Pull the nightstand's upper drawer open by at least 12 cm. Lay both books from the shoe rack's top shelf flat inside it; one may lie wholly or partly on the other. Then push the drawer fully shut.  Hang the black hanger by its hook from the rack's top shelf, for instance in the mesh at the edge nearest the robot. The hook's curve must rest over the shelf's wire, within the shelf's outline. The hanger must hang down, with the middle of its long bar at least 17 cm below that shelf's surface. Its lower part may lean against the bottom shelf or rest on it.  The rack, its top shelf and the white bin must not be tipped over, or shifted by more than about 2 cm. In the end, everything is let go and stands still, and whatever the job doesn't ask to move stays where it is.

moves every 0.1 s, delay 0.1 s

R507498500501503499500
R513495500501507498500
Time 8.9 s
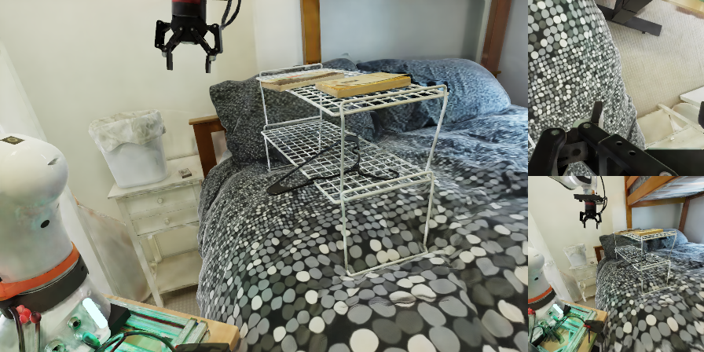C526 R454521438481597484402482510088e398454352

R533488501503517494500
R551481503504526491500
R568475503506533488500
R578471503506538486500
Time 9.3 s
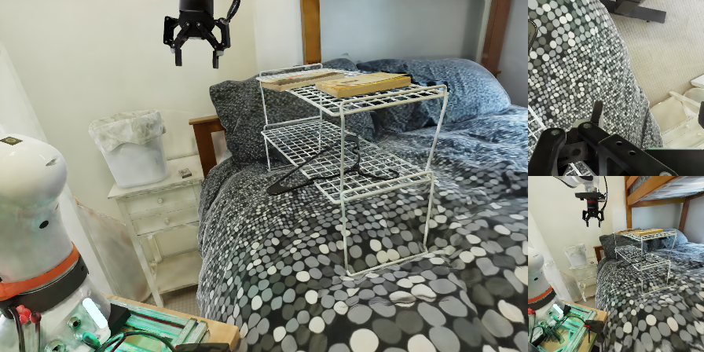C526 R461518438483598490404486525088e399454352

R583470504505540486500
R584470505505541486500
R585470507505541486500
R585471507504542485500
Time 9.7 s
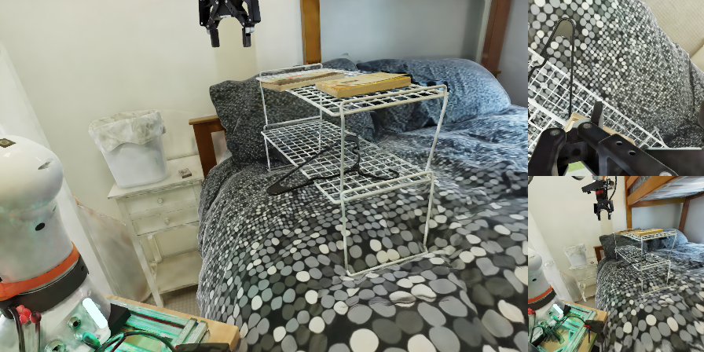C526 R483510438494600502420494559088e401454355

R584471507504541486500
R583471506504540486500
R573475505503535488500
R563478504503530489500
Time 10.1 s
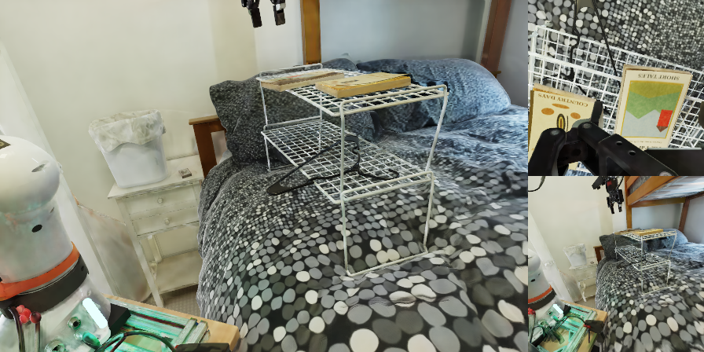C526 R506502439509599507449499586088e406455362

R547484504501522492500
R536487504501517494500
R524491503500511496500
R518493502500507497500
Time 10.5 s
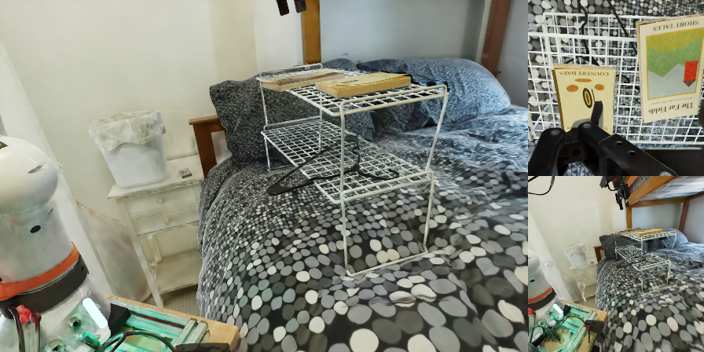C526 R518498440517598507468499595088e410456367

R512495500499504497500
R509496500499503498500
R508496499499503498500
R507497499499502498500
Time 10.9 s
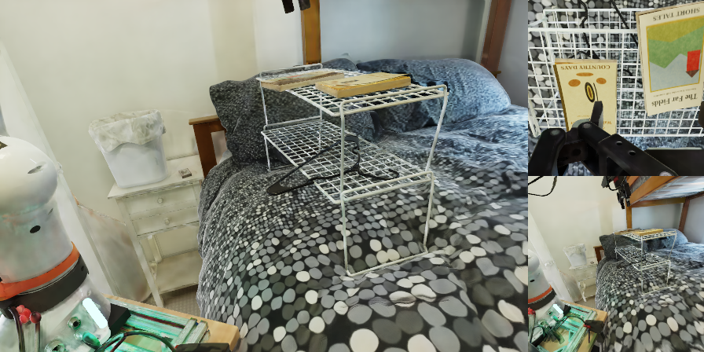C526 R520497440519598506471499596088e411457369

R506498499
R504499499
R503499500
hold
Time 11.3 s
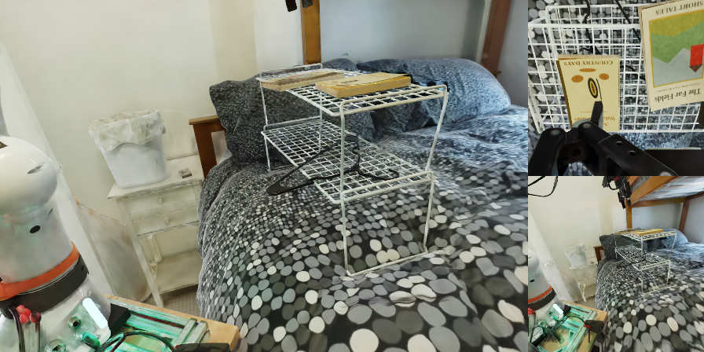C526 R521496440520598505472500596088e412457370

hold
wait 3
R506504499501500499500
R513507499
R534518498502500495493
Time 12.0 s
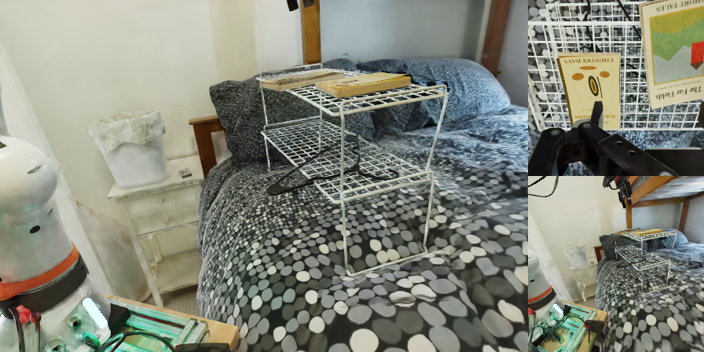C526 R522496440521598505473501596088e413457370

R551527498503499493493
R568538498503498490489
R577544498503497490494
R581547499504496489490
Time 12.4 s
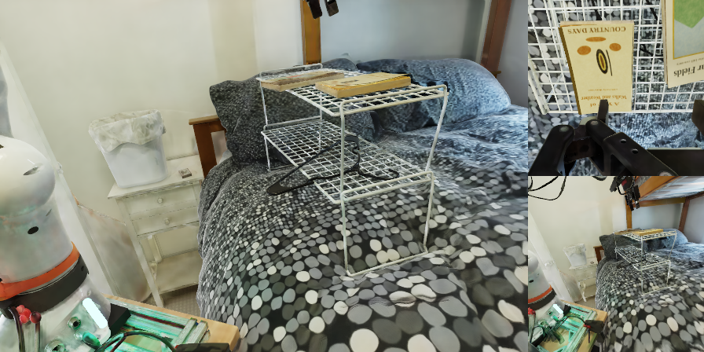C526 R538502439530595506475501597077e417459374

R583546500505496489494
R583544501505496489490
R583542501505496489494
R571540503504496490493
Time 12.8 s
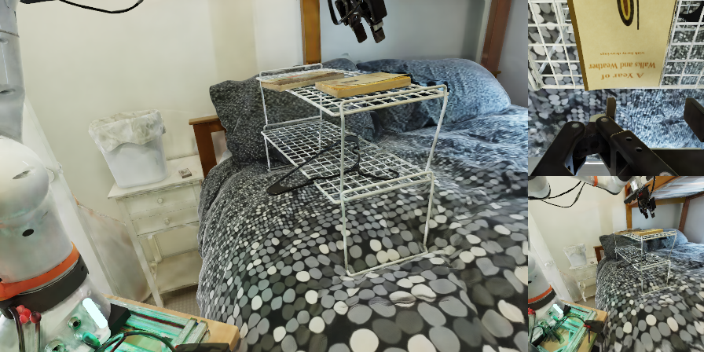C526 R562517437540591510474501596065e426465380

R559540504503497491500
R536540506502497494500
R518540507502497497500
R496526505502497499500
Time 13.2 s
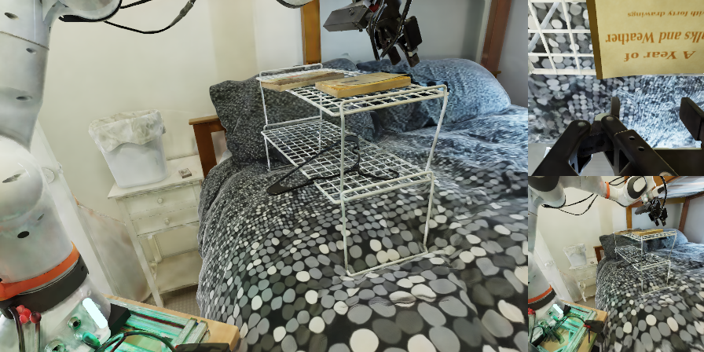C526 R579531436548587512473502596060e436472386

R480513500502497500500
R467502494502499500500
R458496490
R451494486502501501500
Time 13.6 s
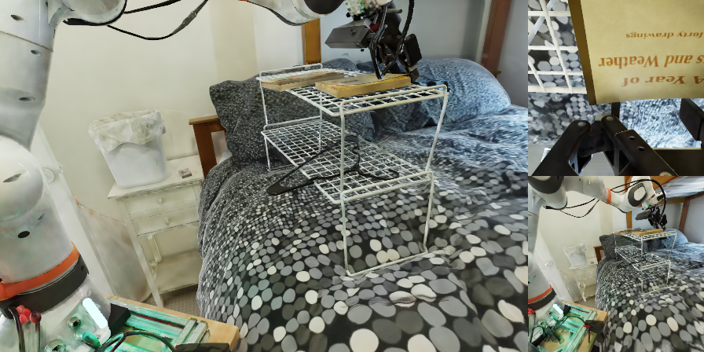C526 R579537437549586512473502596060e435473387

R447495483502503501500
R445497482502503501500
R444500483502503502500
R444502484503503502500
